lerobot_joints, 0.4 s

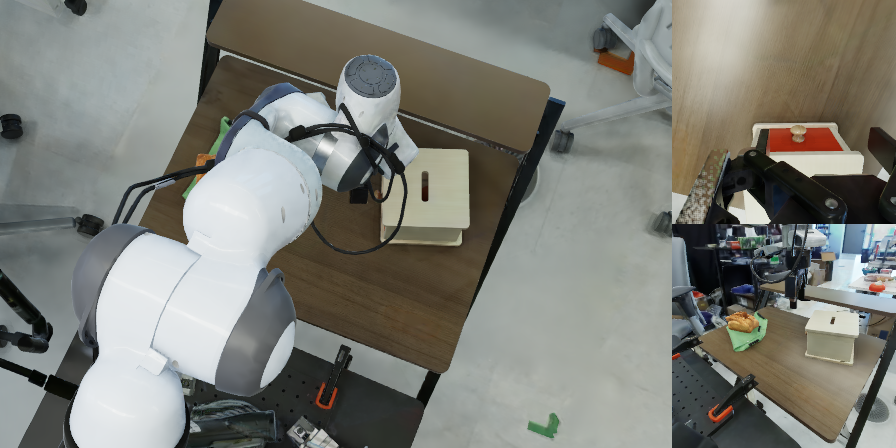R joints 4 35 -6 -106 6 141 62, 643 -8 154, 0 2 -100, 91 41 1, 89. Camera 173 -187 1412, 28 13 -95, 43 -90 0
{"j1.pos": 4.4, "j2.pos": 35.2, "j3.pos": -6.0, "j4.pos": -105.7, "j5.pos": 5.6, "j6.pos": 141.3, "j7.pos": 61.6, "grip.pos": 100}

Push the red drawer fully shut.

{"j1.pos": 5.9, "j2.pos": 33.7, "j3.pos": -7.2, "j4.pos": -107.7, "j5.pos": 4.8, "j6.pos": 141.9, "j7.pos": 63.4, "grip.pos": 100}
